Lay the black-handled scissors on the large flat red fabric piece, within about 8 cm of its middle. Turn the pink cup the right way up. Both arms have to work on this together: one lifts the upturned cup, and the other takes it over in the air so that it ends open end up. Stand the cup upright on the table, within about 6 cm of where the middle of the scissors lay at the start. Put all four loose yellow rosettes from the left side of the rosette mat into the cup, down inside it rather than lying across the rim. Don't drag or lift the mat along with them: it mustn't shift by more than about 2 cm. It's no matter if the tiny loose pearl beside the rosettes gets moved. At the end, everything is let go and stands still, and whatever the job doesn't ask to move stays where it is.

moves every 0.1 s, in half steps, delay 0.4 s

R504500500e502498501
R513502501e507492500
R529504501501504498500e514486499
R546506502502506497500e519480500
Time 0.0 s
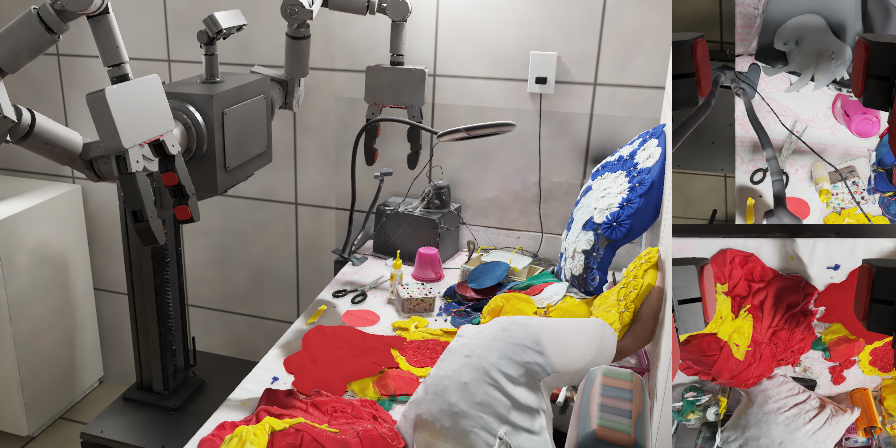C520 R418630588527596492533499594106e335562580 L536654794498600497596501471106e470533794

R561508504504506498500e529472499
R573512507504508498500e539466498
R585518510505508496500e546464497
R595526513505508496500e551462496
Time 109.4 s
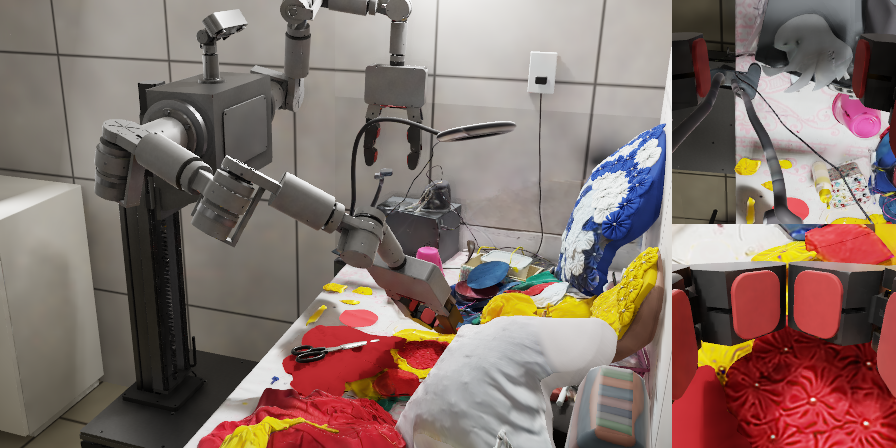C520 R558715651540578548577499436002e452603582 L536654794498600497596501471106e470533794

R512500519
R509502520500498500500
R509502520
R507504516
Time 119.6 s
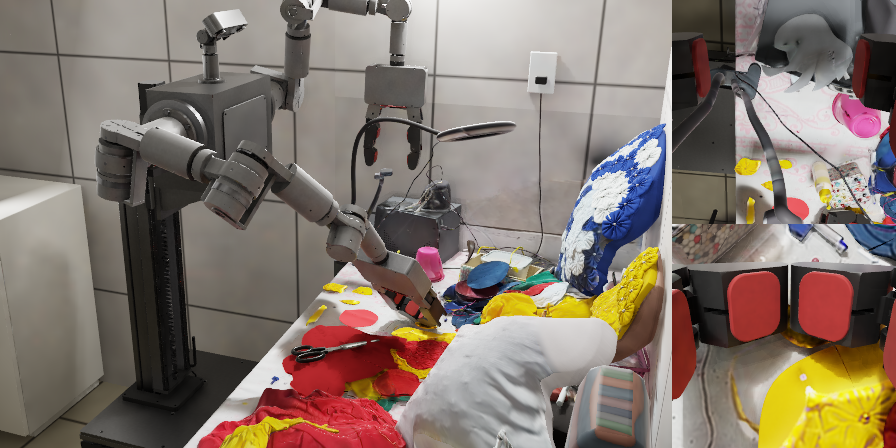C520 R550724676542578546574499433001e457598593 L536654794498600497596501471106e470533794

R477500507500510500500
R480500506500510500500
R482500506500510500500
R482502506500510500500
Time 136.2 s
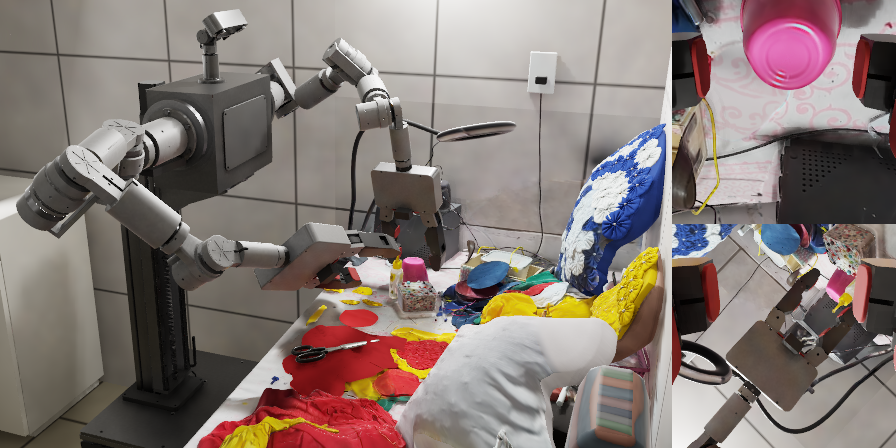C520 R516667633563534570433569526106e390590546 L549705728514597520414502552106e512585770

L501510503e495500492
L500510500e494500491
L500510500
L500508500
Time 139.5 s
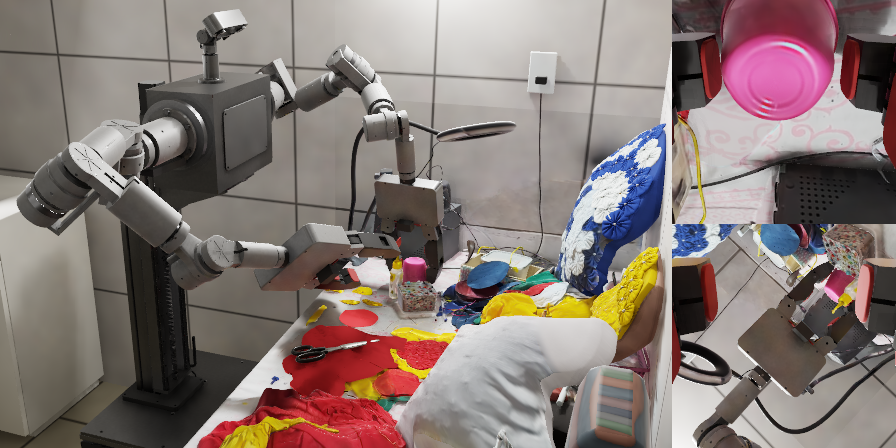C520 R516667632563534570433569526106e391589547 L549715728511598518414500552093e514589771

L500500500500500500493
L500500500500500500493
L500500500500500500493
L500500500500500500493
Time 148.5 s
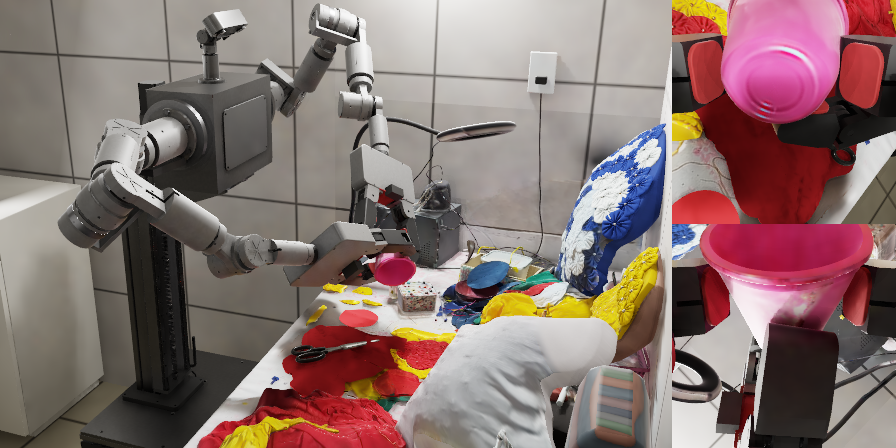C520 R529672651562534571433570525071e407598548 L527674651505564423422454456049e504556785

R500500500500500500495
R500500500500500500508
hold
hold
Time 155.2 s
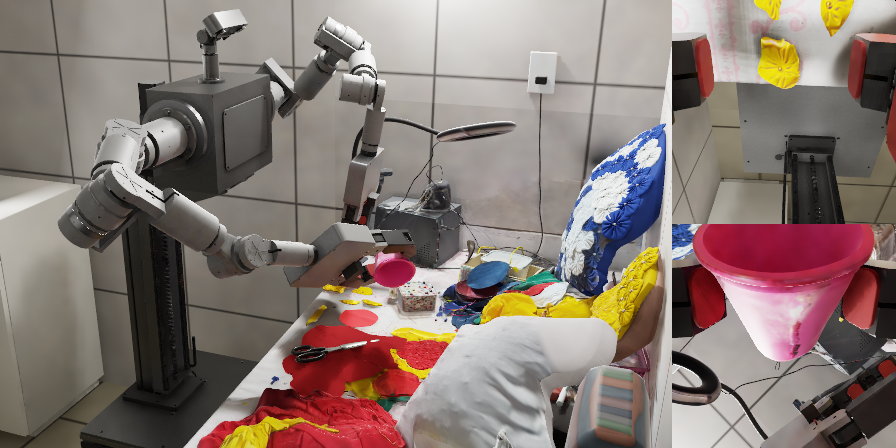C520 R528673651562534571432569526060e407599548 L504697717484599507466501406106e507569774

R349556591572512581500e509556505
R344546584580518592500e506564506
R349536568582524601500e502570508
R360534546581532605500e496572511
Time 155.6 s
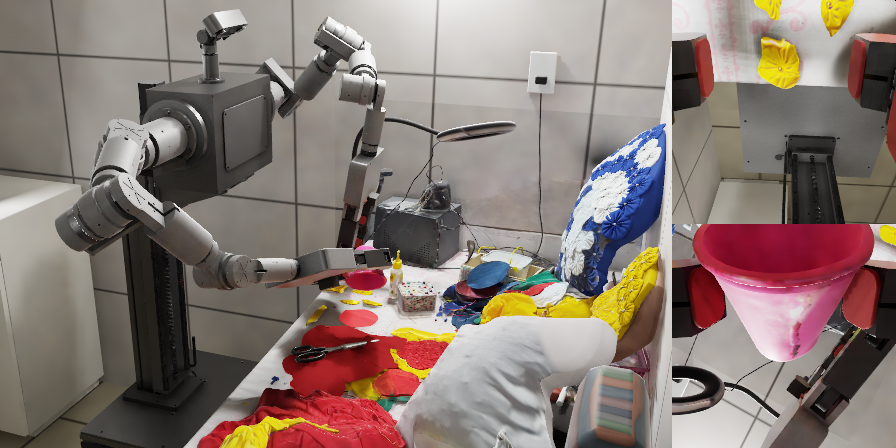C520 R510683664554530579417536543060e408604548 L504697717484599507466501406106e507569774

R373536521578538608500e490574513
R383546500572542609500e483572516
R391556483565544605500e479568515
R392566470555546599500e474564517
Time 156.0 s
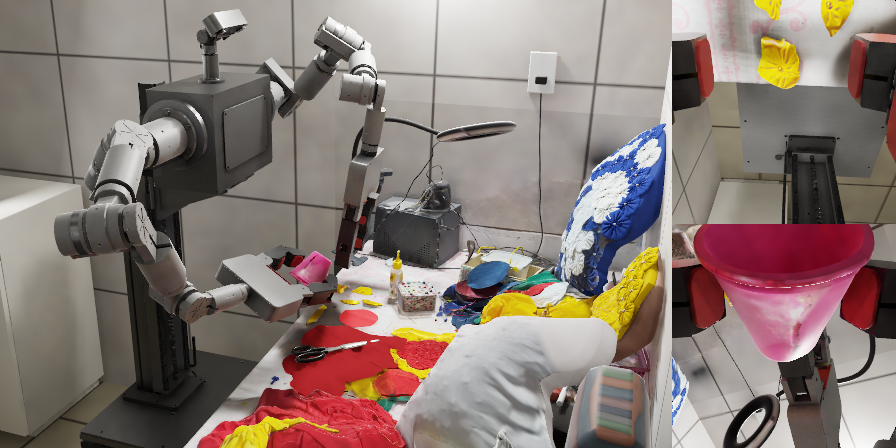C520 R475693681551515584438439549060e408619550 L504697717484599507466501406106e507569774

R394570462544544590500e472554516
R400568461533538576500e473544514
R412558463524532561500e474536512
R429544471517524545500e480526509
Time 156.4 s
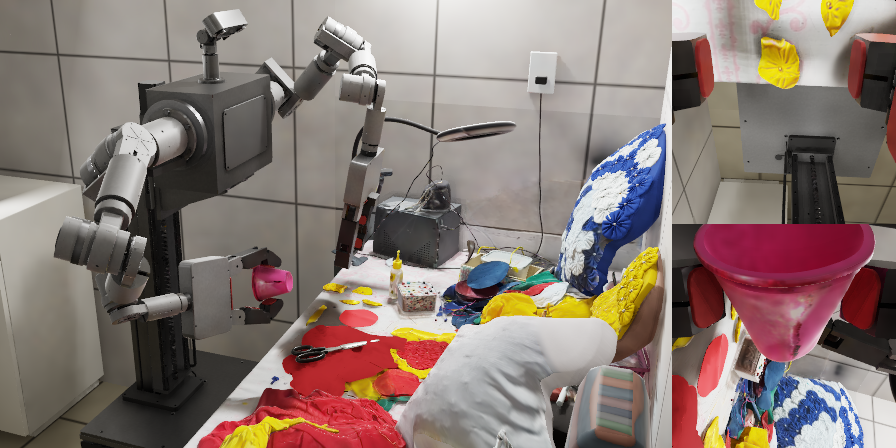C520 R454703679563519575505402520060e405631553 L504697717484599507466501406106e507569774

R456526483510514527500e487516506
R484508492504506509500e493508503
hold
hold
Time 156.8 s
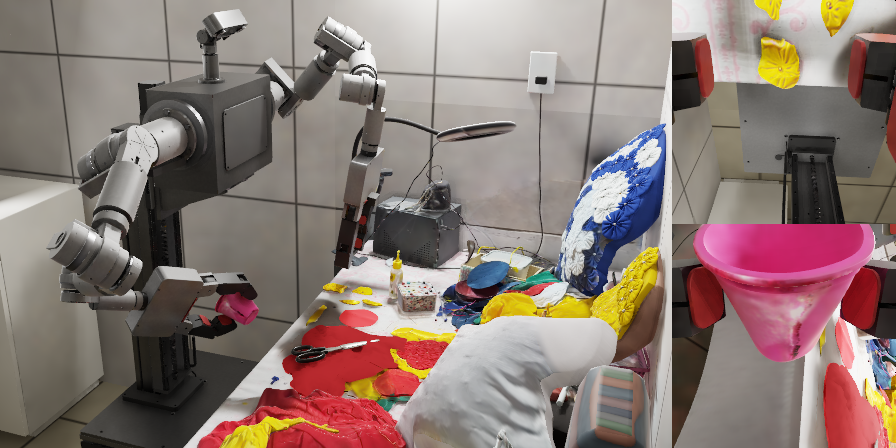C520 R434716672567537564555417491060e400639555 L504697717484599507466501406106e507569774

hold
hold
R501506505502500501500e502506504
R511518516506504506500e512522514
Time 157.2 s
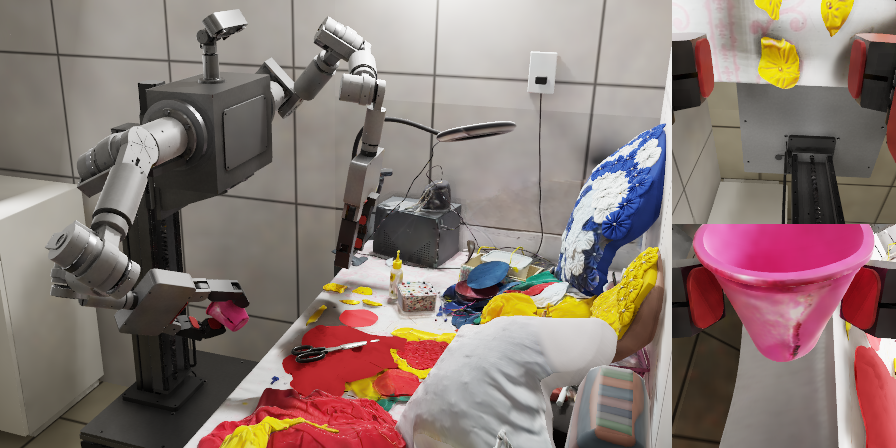C520 R431718670567541562561422485059e399641556 L504697717484599507466501406106e507569774

R524534533513508513500e525542529
R536548552519512519500e535560547
R549554569526518523500e541574564
R560556586530524528500e539584582
R570552601535530531500e539584598
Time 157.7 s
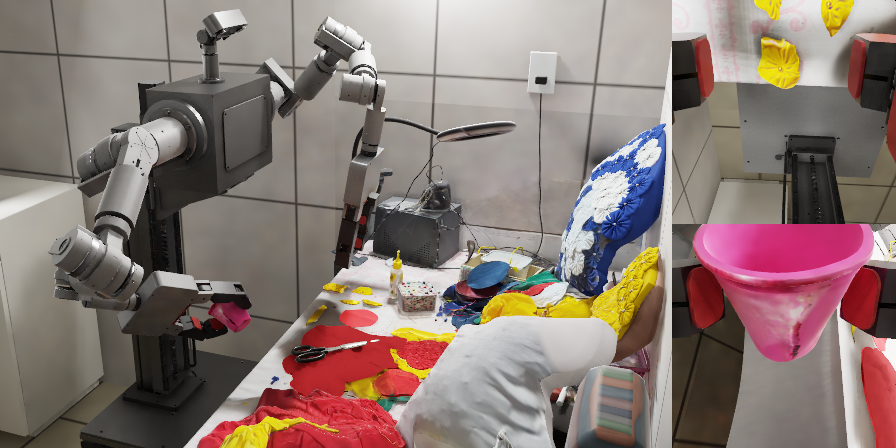C520 R433720673567541562563425481059e401645559 L504697717484599507466501406106e507569774

R574544613539534535500e536582611
R574534622543538540500e533572620
R570522624545540541500e527562626
R559514622544540543500e521550627
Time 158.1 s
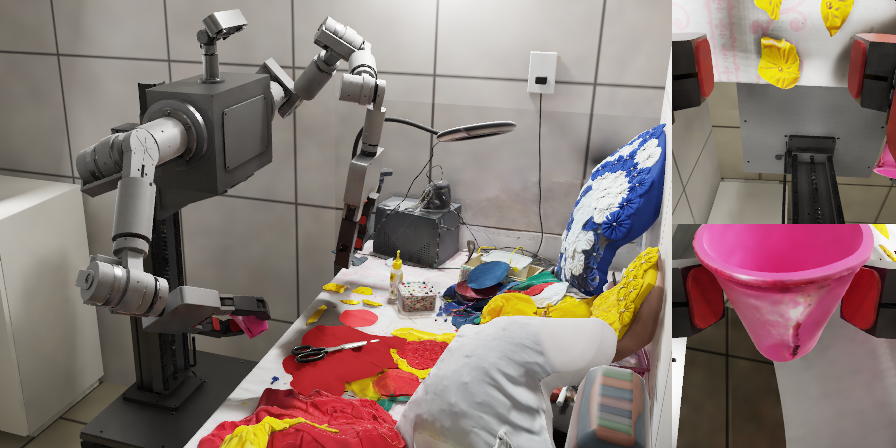C520 R444731688569541560571443458059e409659573 L504697717484599507466501406106e507569774

R548504613542540542500e516536620
R537496602539536540500e510524607
R523492586532530536500e508514587
R515492565525522529500e505508566
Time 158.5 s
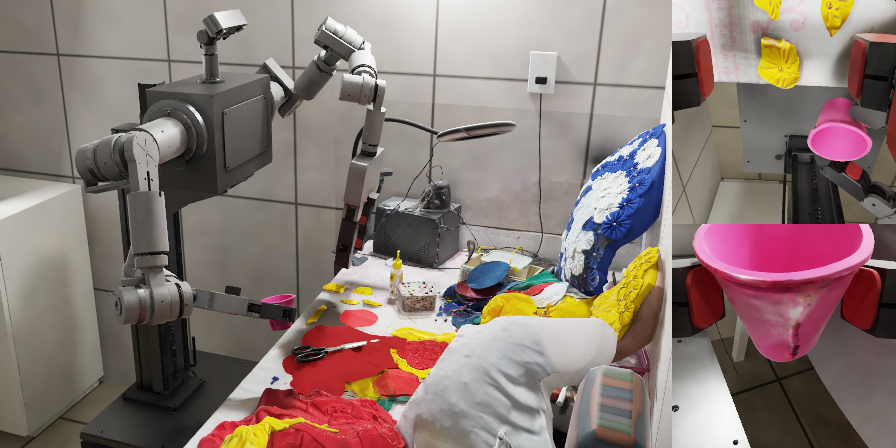C520 R459738712572543554565482426059e415673596 L504697717484599507466501406106e507569774

R507494539516512517500e502502539
R502496515506506506500e500500516
hold
hold
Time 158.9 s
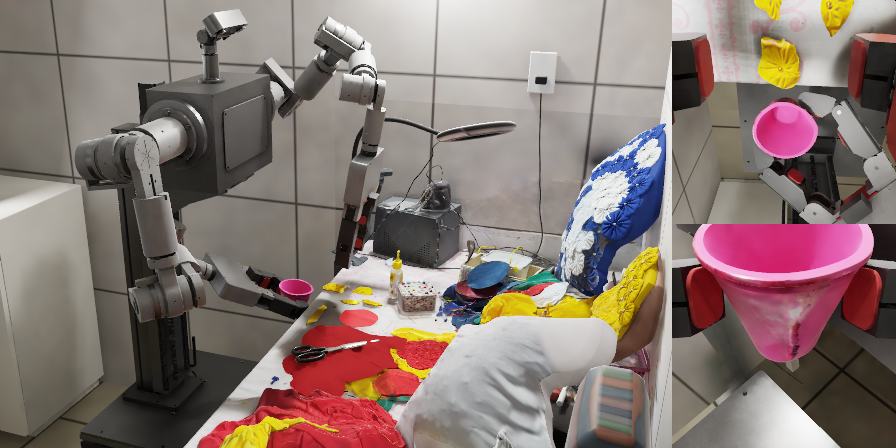C520 R466737732572550548545519413059e417678617 L504697717484599507466501406106e507569774

hold
hold
L492510502500500500495
L484518507500500500495
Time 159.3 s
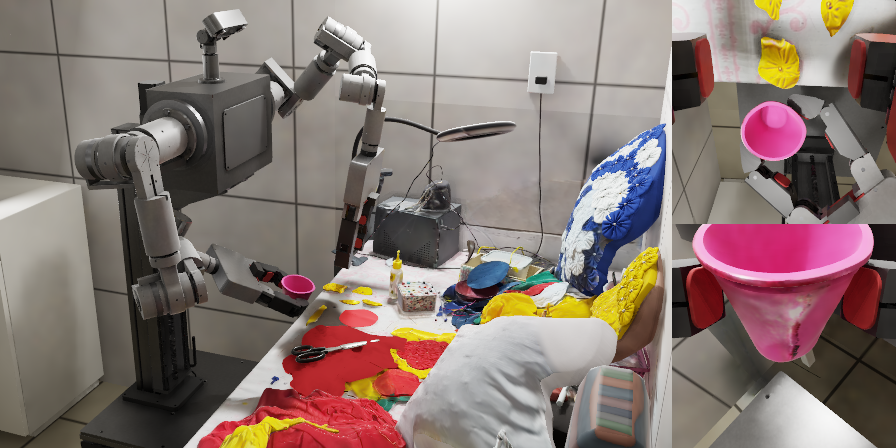C520 R466737735571552547540525412059e417678621 L504697717484599507466501406106e507569774

L483520509500500500493
L483520509500500500493
L483520509500500500493
L488514504500500500493e490490497
L488514504500500500493e490490494
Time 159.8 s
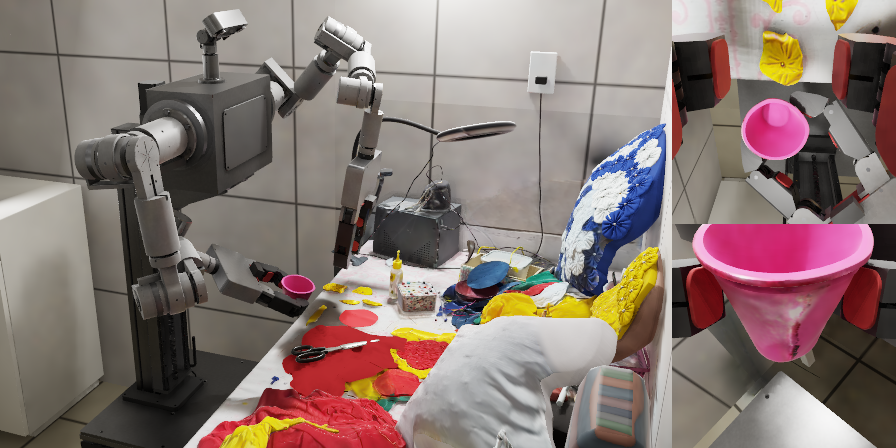C520 R466737735571552547540525412059e417678621 L501700719484598508466502406096e507568774

L484518507500500500493
L481520507500500500493
L484518507500500500493
L485516505500500500493
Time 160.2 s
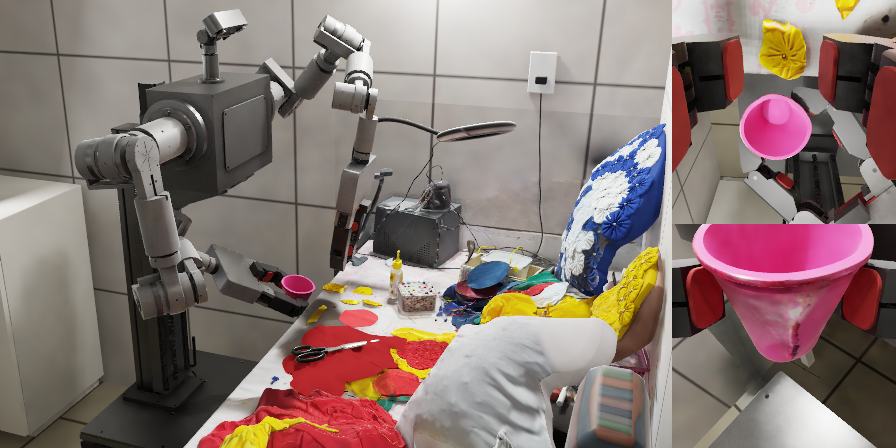C520 R466737735571552547540525412059e417678621 L499702720484598507466502406068e507568775

L488514504500500500496
L488514504500500500493
L490512505500500500496
L491512504500500500495
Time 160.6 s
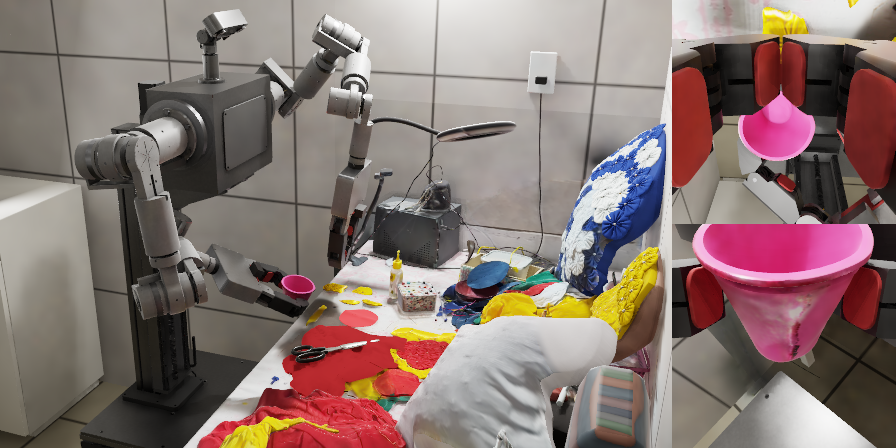C520 R466737735571552547540525412059e417678621 L495707722484598508466502406051e506567774

L491510504500500500496
L495506501
L496506502
L493508503
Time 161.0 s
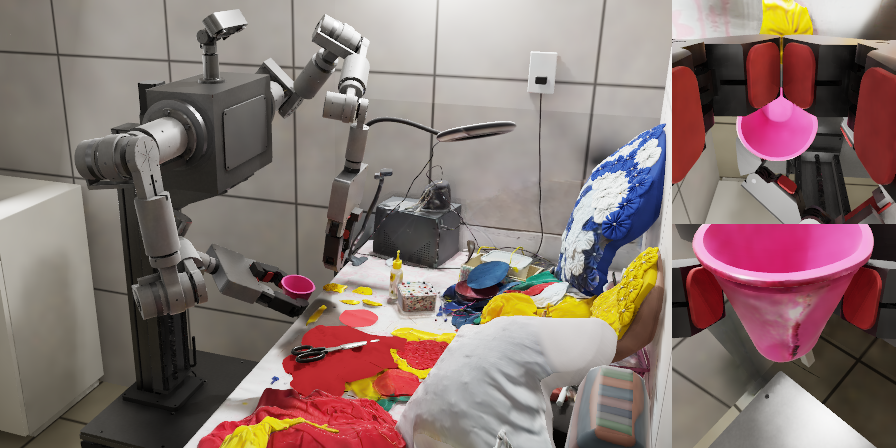C520 R466737735571552547540525412059e417678621 L493709723484598508466502406003e506567774

L493508503
L495506501
L495506501500500500507
L496506502
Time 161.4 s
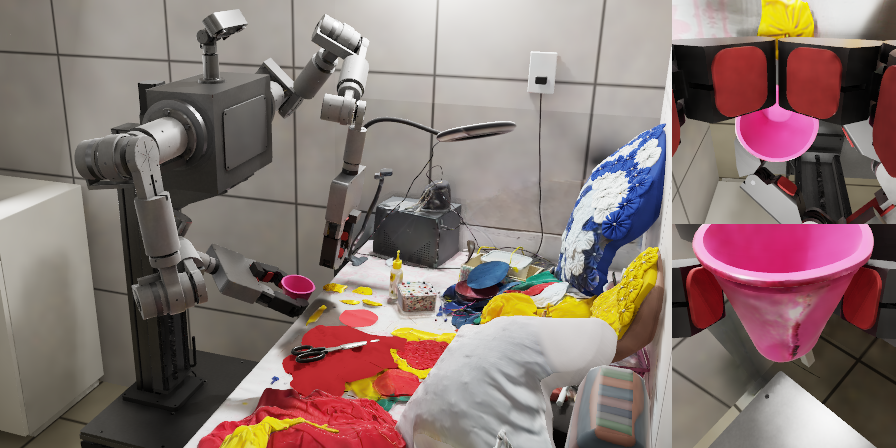C520 R466737735571552547540525412059e417678621 L492711724484598508466502406001e506567774

L496504502
L496504502
L497504501
L497504501
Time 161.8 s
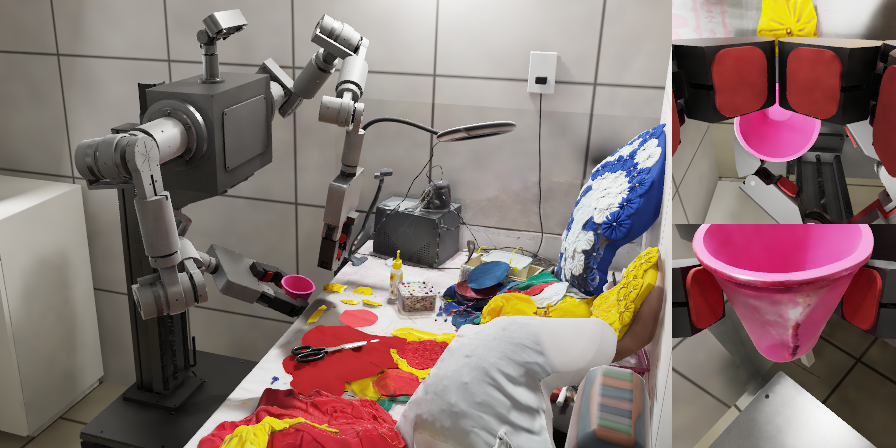C520 R466737735571552547540525412059e417678621 L491712724484598508466502406001e506567774

L497504501
L497502501
L497502501
L497504501
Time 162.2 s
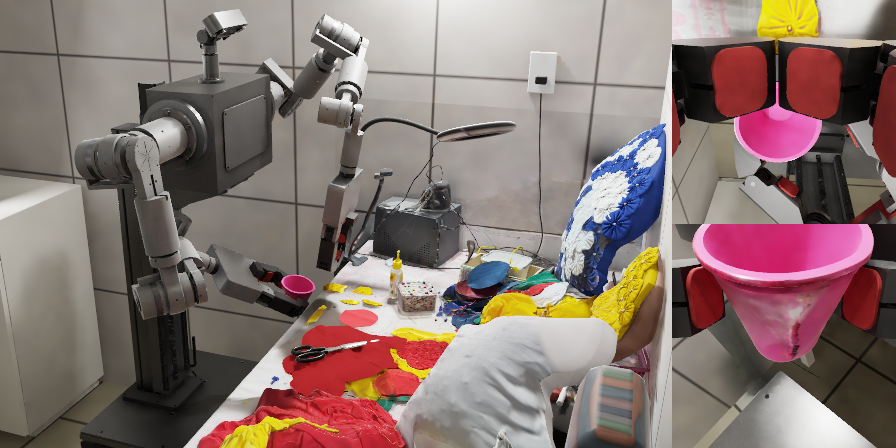C520 R466737735571552547540525412059e417678621 L490713725484598508466502406001e506567774

L496504502
L496504502
L497504501
L497504501
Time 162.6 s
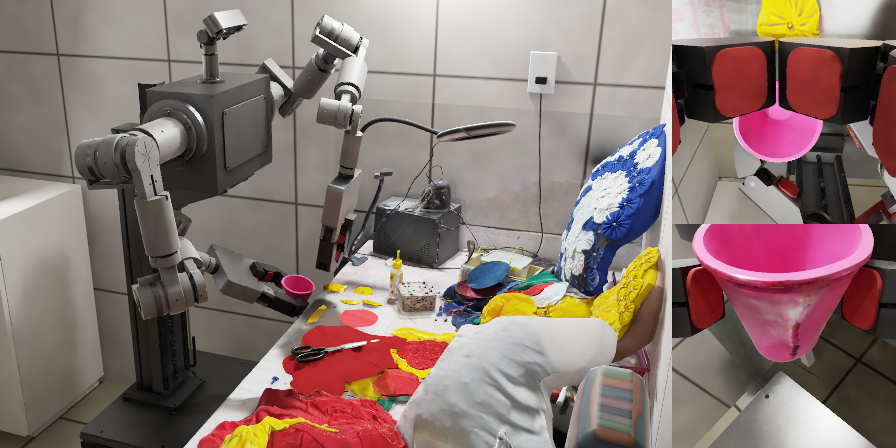C520 R466737735571552547540525412059e417678621 L489713725484598508466502406001e506567774

hold
Le509504505
Le509504505
hold
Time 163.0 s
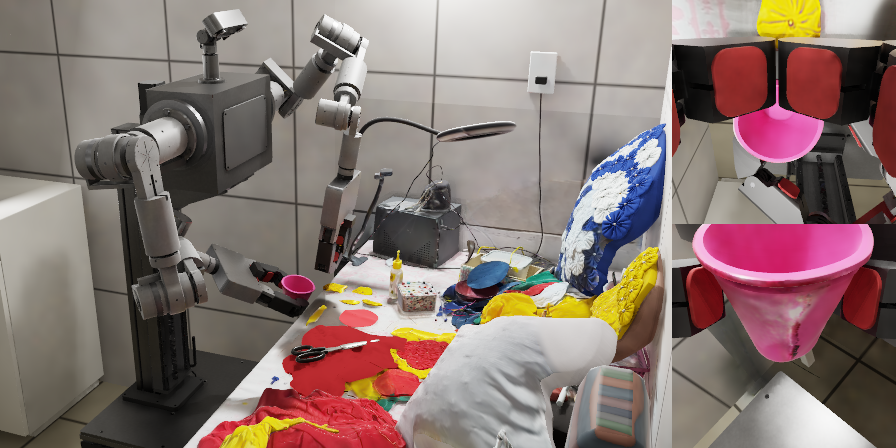C520 R466737735571552547540525412059e417678621 L489714725484598508466502406001e506567774

hold
hold
R515508495e509494489
R543520486e524486475
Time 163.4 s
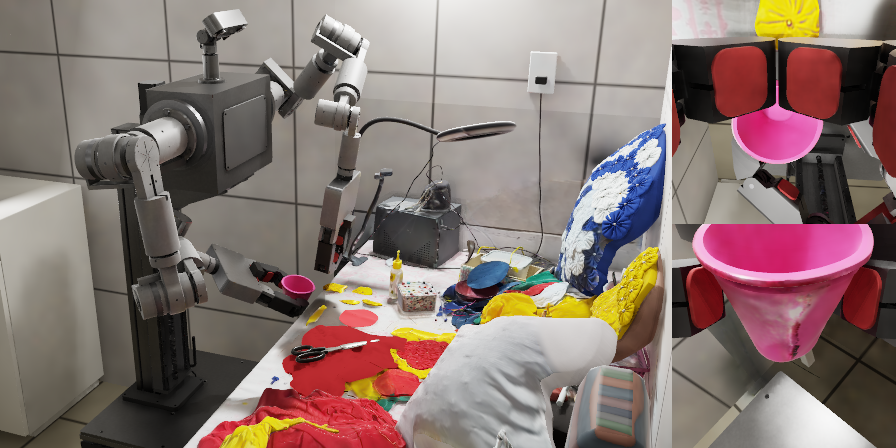C520 R466737735571552547540525412059e418678621 L489715725484598507466502406001e506567774

R551520482e526484472
R528512489e516490482
R511510490500500500495e509494489
R504502498500500500495
R501500498500500500495
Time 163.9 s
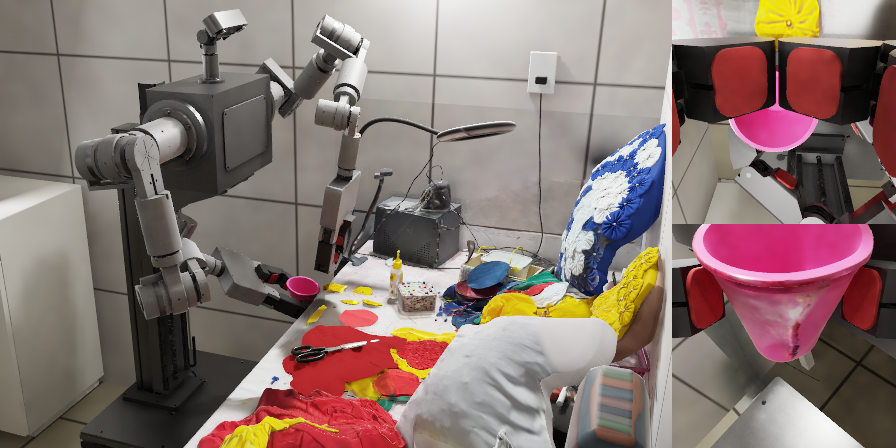C520 R471739734571552547540525412059e419677619 L489715725484598507466502406001e506567774

R501500498500500500495
R501500498500500500495
R500500500500500500508
L505508496
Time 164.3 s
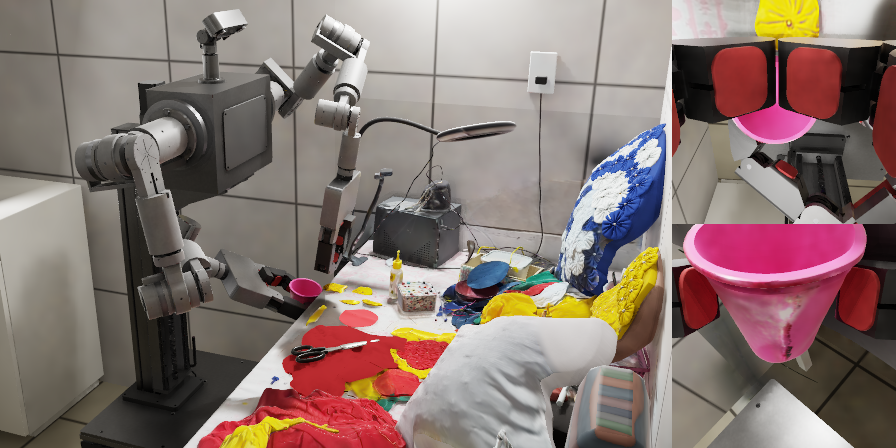C520 R473740733571552548541525412056e421676618 L489715725484598507466502406001e506568774

R498500499 L511516493
L513520494
R497500501 L510518495
L509516496
L509514496
R499500502 L508512495
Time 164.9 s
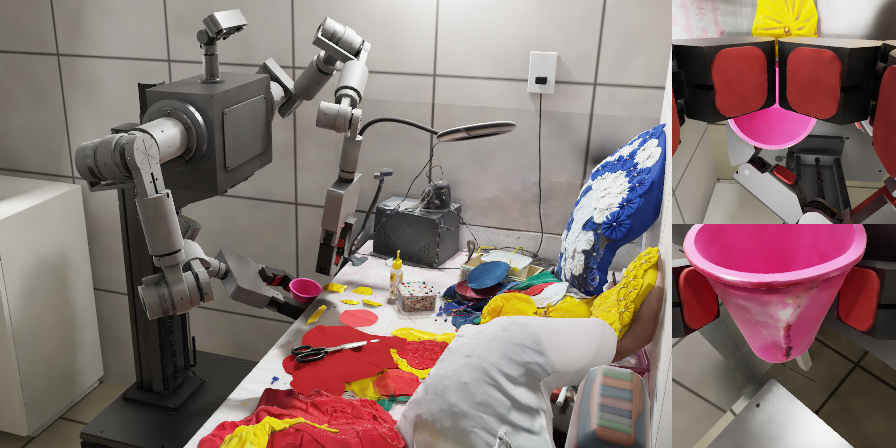C520 R473740733571552548541525412056e421676618 L490717724484598507467502406001e507570773

L505512496
L504512498e513518506
L504510498e513518506
L504510498
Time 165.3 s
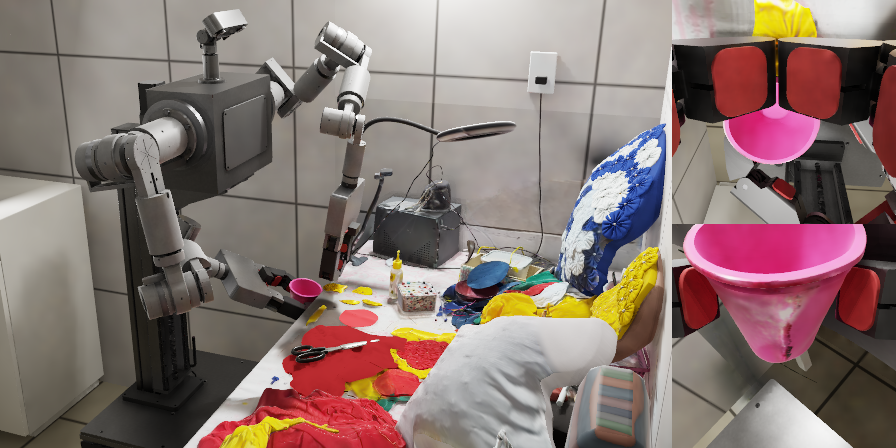C520 R473740733571552548541525412056e421676618 L492720723484598507467502406001e508572772

L503508499
L501506498
L501506498
L500506500
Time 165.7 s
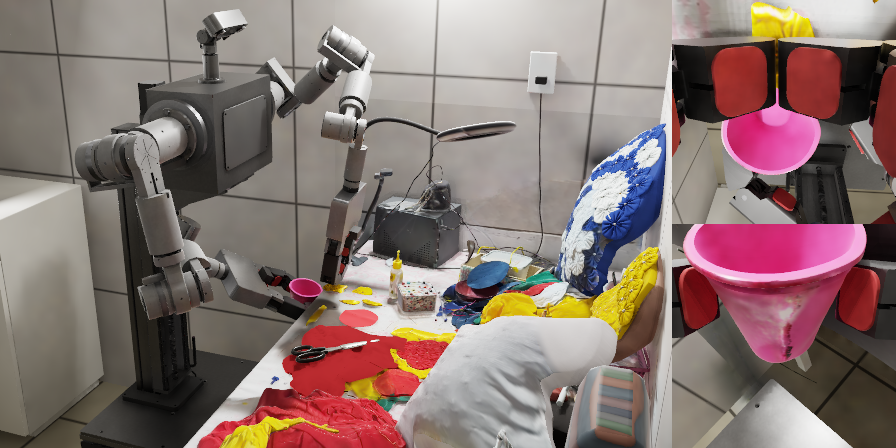C520 R473740733571552548541525412056e421676618 L493722723484598508466502406001e509575772

L500506500
L501506498e510512506
L502506501e510512506
L500506500
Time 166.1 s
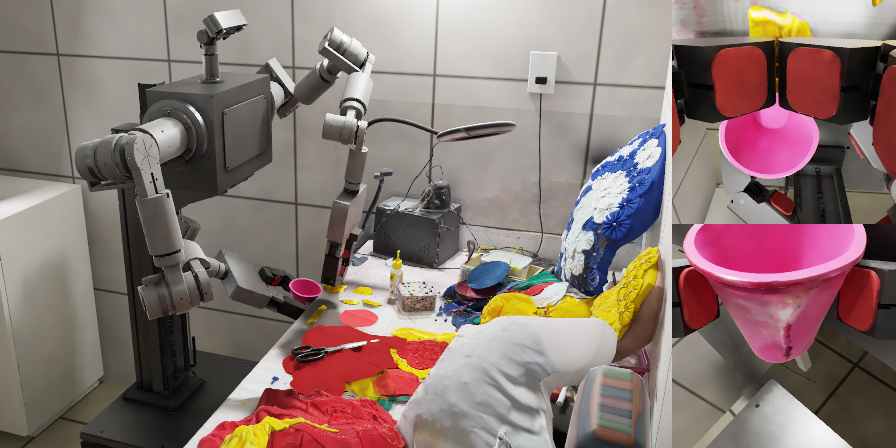C520 R473740733571552548541525412056e421676618 L493723722484598508466502406001e510577772

hold
L500504500
L500504500
L500504500
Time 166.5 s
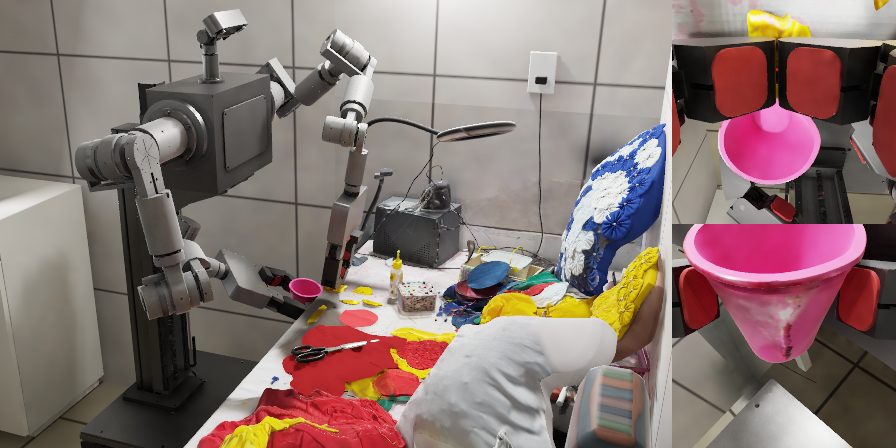C520 R473740733571552548541525412056e421676618 L493725722484598508466502406001e511579772

L500504500
L500506500
L500506500
L500504500
L500504500e509510505
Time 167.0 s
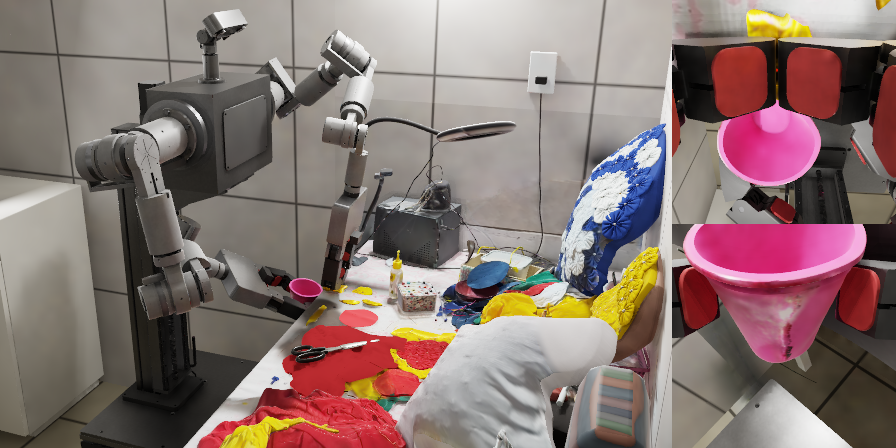C520 R473740733571552548541525412056e421676618 L493725723484598508466502406001e511579772

Le509510505
hold
hold
hold
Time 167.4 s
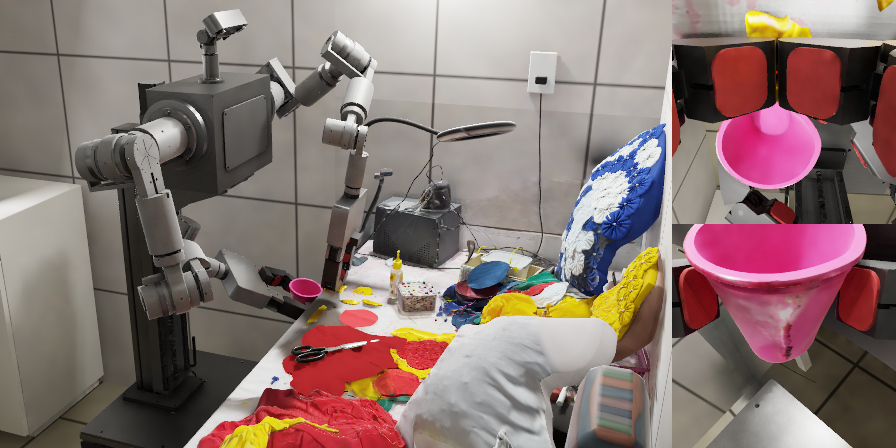C520 R473740733571552548541525412056e421676618 L493726723484598508466502406001e511580772

L501502498
L501504498
L500504500
hold
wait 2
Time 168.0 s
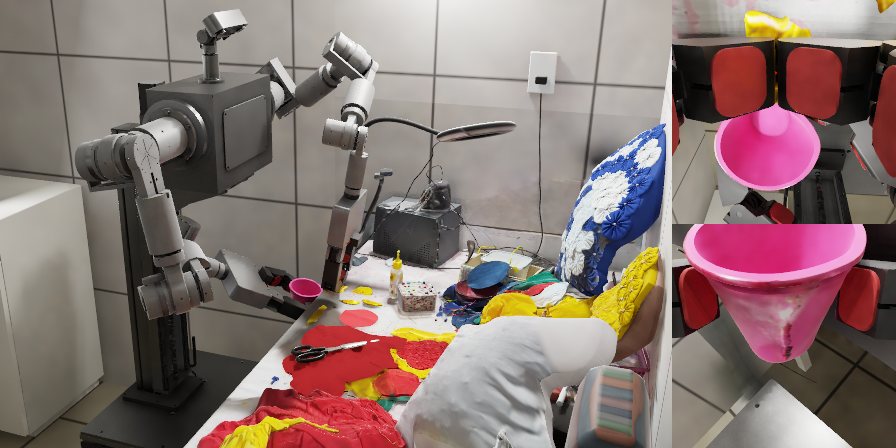C520 R473740733571552548541525412056e421676618 L493727722484598508467502406001e512581772

L497500510
L493500519
L485500517
L481500512
L479500511
L479500508
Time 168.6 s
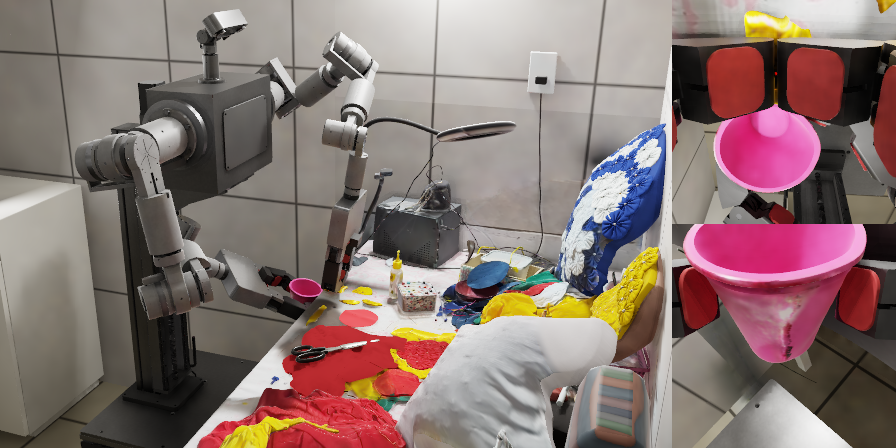C520 R473740733571552548541525412056e421676618 L493727723484598507466501406001e512581772

L477500507
L477500507
L476500509
L476500509
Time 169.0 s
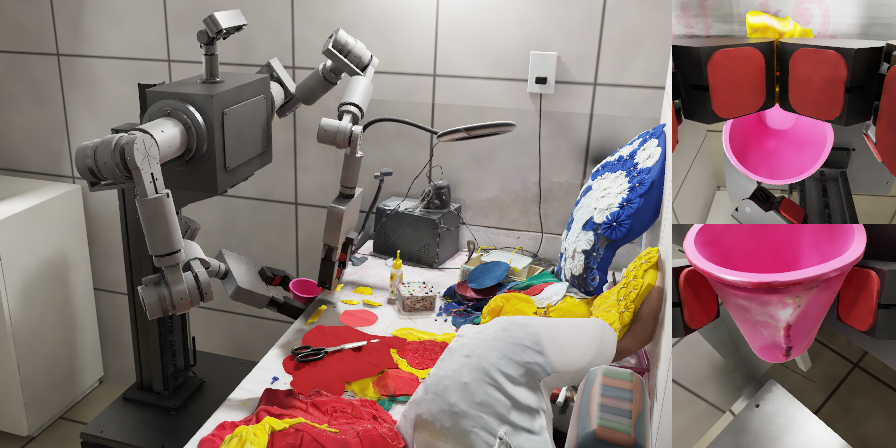C520 R473740733571552548541525412056e421676618 L489727726485599507466502406000e512578774

L479500508
L477500507
L477502507
L477502507
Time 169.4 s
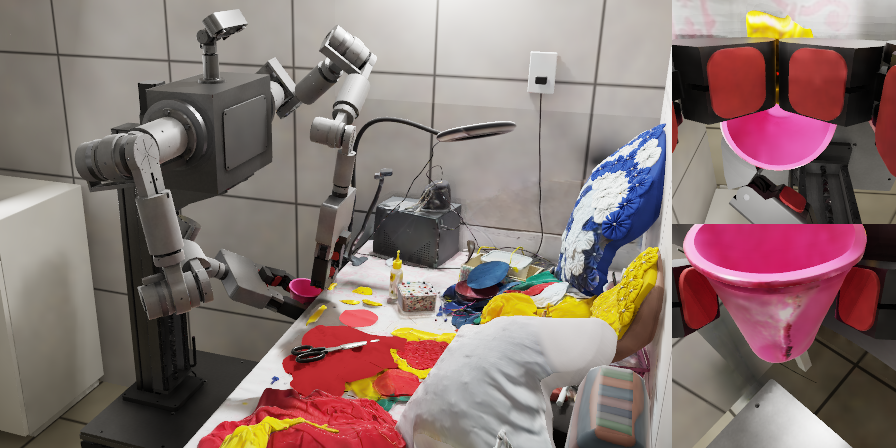C520 R473740733571552548541525412056e421676618 L485727728485599507466502406000e511576773

L477502507
L479502508
L488488504
L498476499
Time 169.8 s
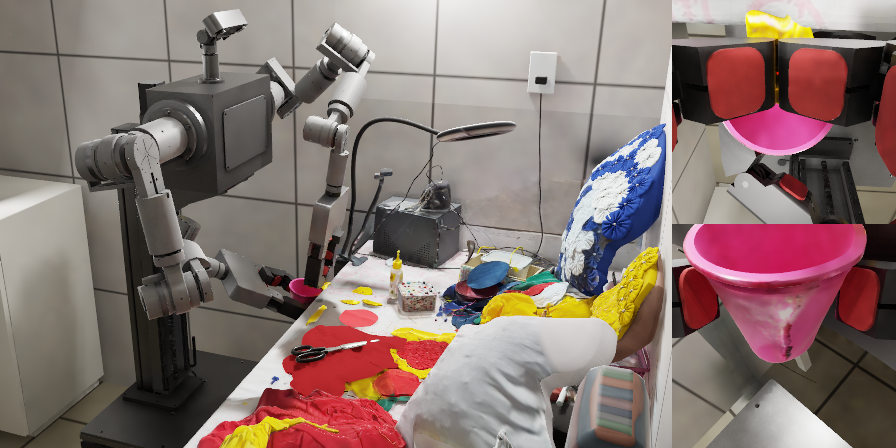C520 R473740733571552548541525412056e421676618 L481727729485599507466502406000e509574773

L501472498
L502472501
L502472501
L501472498
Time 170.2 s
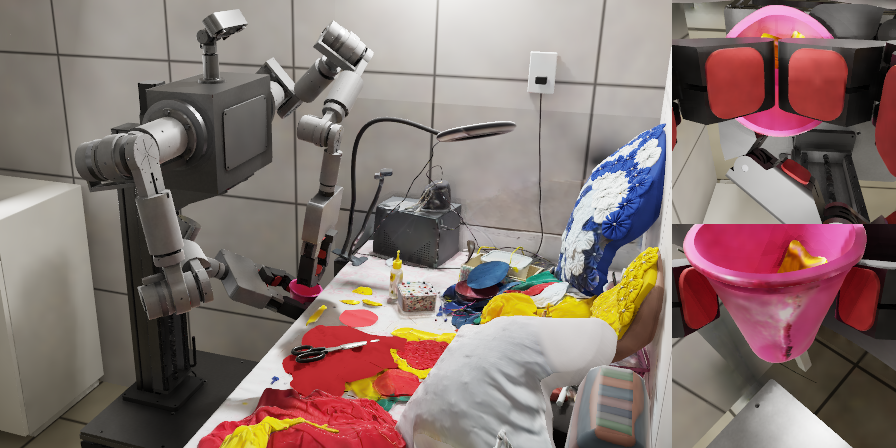C520 R473740733571552548541525412056e421676618 L476726731484598508466502406000e508573772

L501470498
L503470499
L503474499e485472505
L500486500e486478501
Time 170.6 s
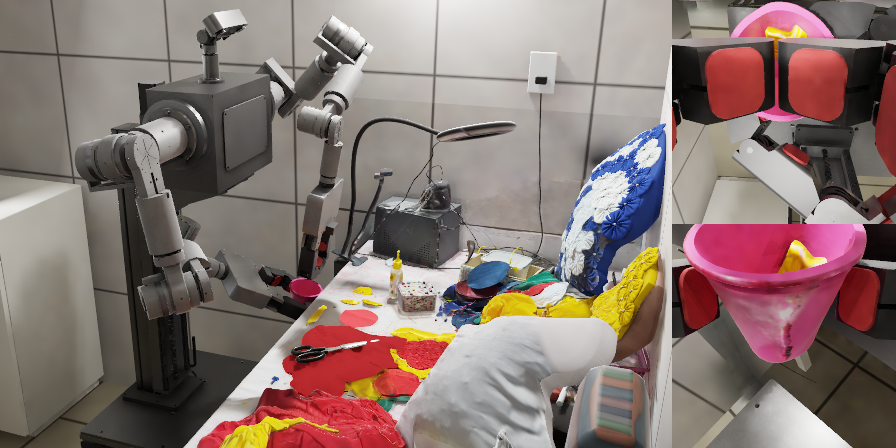C520 R473740733571552548541525412056e421676618 L477721731484598508466502406000e508569775

L500496500
L500500500500502500514
L500500500500502500512
L500500500500500500509
